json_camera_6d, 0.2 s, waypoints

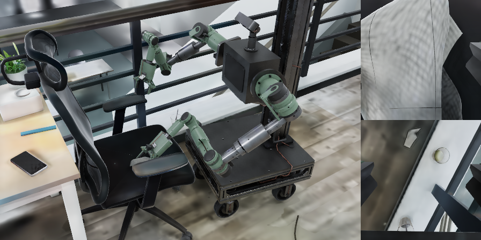R -235 -180 2273, -25 84 48, -82 -45 35, 75. L -199 225 1848, -69 72 9, -43 -51 74, 74. Camera 1718, 0 -83 -56
{"right": {"position": [-0.235, -0.180, 2.273], "rotation": [-0.508, 0.302, -0.806, -0.823, -0.445, 0.352], "gripper": 0.075}, "left": {"position": [-0.199, 0.225, 1.848], "rotation": [-0.585, -0.469, -0.661, -0.434, -0.508, 0.744], "gripper": 0.074}}

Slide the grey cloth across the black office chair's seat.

{"right": {"position": [-0.235, -0.180, 2.273], "rotation": [-0.509, 0.301, -0.807, -0.823, -0.445, 0.353], "gripper": 0.075}, "left": {"position": [-0.199, 0.225, 1.848], "rotation": [-0.585, -0.469, -0.662, -0.433, -0.509, 0.743], "gripper": 0.074}}
